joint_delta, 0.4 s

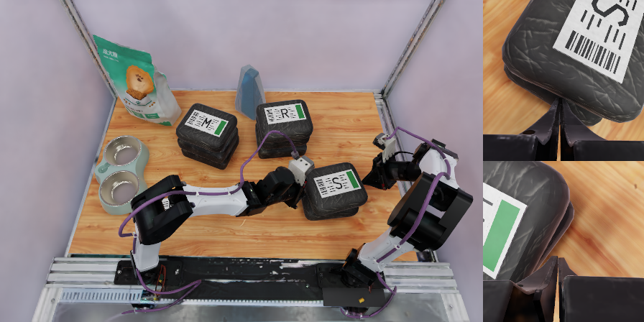R joints -35 95 66 -62 -48 -71, 281 -377 95, 40 62 -68, 65 -71 -26, 0. L joints -64 110 67 15 -4 -19, 232 -172 96, 44 -77 -47, -76 -60 26, 0. Camera -156 6 947, 51 2 -86, 2 -100 -1

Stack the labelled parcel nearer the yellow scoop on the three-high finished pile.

R504496495505500507500 L501498497498502502500
